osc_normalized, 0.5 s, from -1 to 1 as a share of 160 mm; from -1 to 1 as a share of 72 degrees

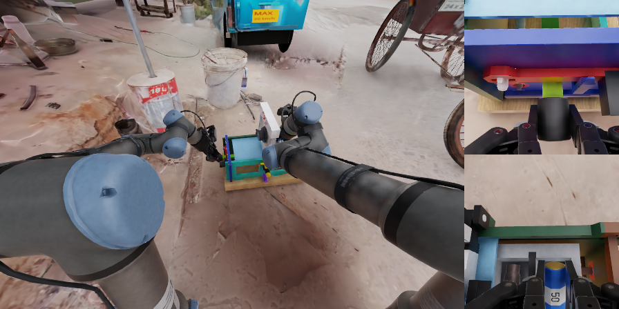R 708 -181 188, 52 9 -85, 16 -99 -1, 22. L 627 121 121, 9 -51 -85, -99 -17 0, 31. Camera 94 4 750, 66 6 -75, 6 -100 -3

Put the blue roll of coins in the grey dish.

[-0.006, 0.000, -0.041, 0.000, 0.000, 0.000, 1.00, 0.000, 0.000, 0.000, 0.000, 0.000, 0.000, 1.00]
